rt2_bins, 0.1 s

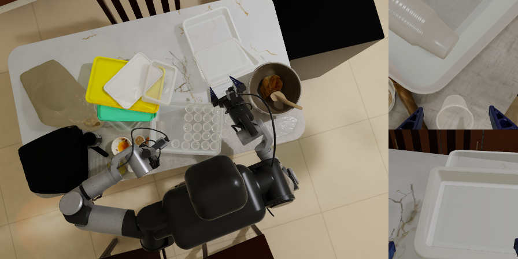R 436 -235 162, 95 12 -29, 13 -99 2, 103. L 242 186 89, 4 -13 -99, -95 -32 0, 59. Camera 185 -8 1410, 8 -3 -100, -36 -93 0

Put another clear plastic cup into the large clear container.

0 128 128 128 128 128 128 0 125 137 129 130 128 123 107
